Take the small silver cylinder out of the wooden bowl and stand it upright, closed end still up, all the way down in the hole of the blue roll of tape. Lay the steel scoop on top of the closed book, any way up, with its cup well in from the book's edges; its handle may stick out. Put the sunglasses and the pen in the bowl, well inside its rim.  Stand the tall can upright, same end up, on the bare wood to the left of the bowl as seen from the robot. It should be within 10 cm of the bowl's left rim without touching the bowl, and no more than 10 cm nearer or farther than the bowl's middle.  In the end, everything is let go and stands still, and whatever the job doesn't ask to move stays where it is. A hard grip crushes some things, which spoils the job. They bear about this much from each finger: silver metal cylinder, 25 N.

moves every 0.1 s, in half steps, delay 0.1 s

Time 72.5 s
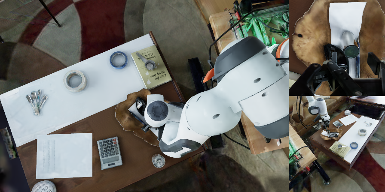C579 R508787279501600500430500429057e557623280

R495500494
R496502498
R497502500
hold
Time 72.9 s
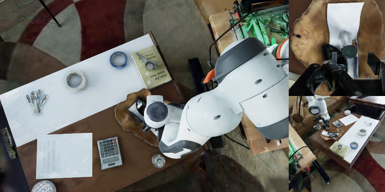C579 R507786278500600500430500429057e557623280

hold
hold
hold
hold
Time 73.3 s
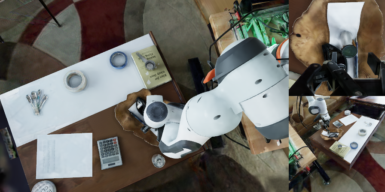C579 R507786278500600500430500428057e557623280

R500524500
R500544500
R498564501
R498576501
R497572500
R493564498
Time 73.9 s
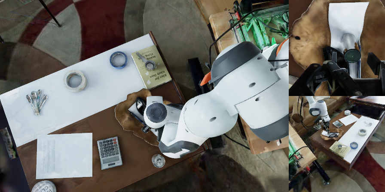C579 R508792278502600501430502428057e556628279

R490548498
R487536498
R487526498
R490522498
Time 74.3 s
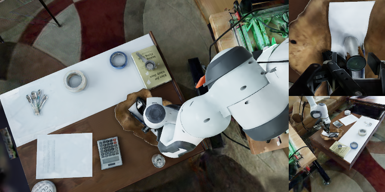C579 R508798278503600500430502429057e554633279

R490518498
R492514499
R493512501
R493512501
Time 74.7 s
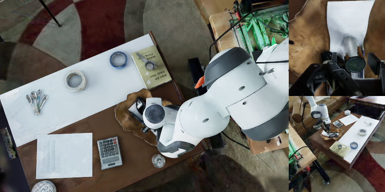C579 R508799278503600500430502429057e554635280

R493512501
R496510501
R496508501
R498504501
